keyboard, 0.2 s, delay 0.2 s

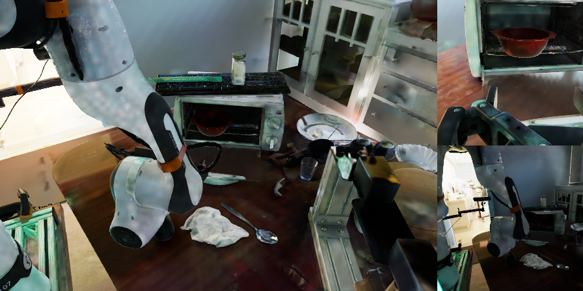R -86 565 690, 27 18 95, 96 0 -28, 86. Camera 678, 0 60 80, 100 0 0

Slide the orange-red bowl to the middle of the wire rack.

> s1 x1
